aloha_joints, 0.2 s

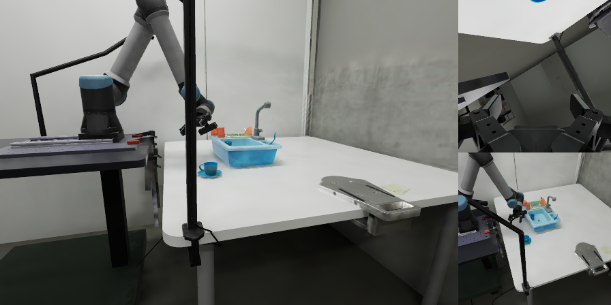R joints -187 -59 126 -112 -156 -15, 355 -139 182, -40 -87 -28, 76 -48 44, 85. Camera 254 -1027 290, 27 94 -23, 96 -28 1
[-3.267, -1.022, 2.204, -1.950, -2.731, -0.256, 1.00]

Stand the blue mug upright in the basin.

[-3.477, -1.064, 2.230, -2.223, -2.321, -0.359, 1.00]
